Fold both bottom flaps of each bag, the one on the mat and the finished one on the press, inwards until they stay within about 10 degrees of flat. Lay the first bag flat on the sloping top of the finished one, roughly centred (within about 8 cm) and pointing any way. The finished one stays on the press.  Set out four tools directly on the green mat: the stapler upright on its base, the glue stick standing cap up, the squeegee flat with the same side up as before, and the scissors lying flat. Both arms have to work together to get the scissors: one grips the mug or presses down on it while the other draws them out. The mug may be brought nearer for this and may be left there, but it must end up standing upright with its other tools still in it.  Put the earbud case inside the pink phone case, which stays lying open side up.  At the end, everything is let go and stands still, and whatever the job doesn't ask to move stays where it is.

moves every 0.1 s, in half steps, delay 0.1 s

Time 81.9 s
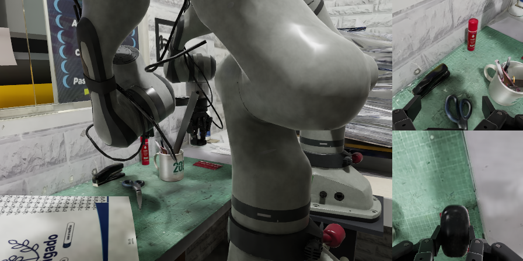C511 R503568540504600493570502571039e529438448 L447553474486570570598500519087e476435358

R548492482492494497490
R557496477492492494490
R572496470489490491490
R547494481493492495490
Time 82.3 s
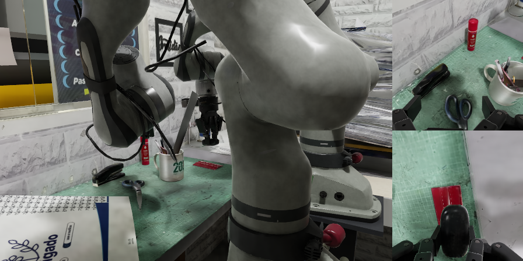C511 R515566535508599487567505574039e534434449 L447553474486570570598500519087e476435358

R547492483493494495490
R557494477492492494490
R572494470488490492490
R547494481492494497490e528484505
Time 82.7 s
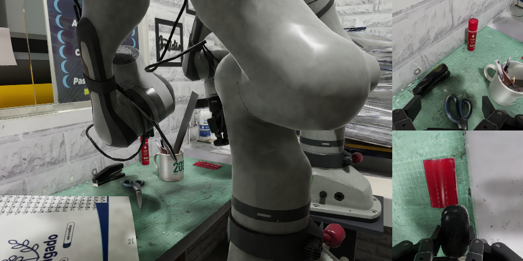C511 R526565530513597482563506578039e538431448 L447553474486570570598500519087e476435358

R547492483493494495490e527484503
R557492477492492494490
R572494470489492491490
R547494481495494494490
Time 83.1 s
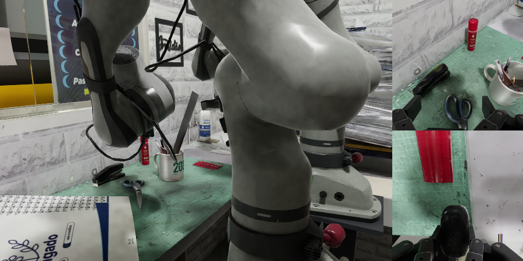C511 R538564526518595476559509580039e543428448 L447553474486570570598500519087e476435358

R547494483495494494490
R558494479493492492490
R574494473489492491490
R549494484495494494490
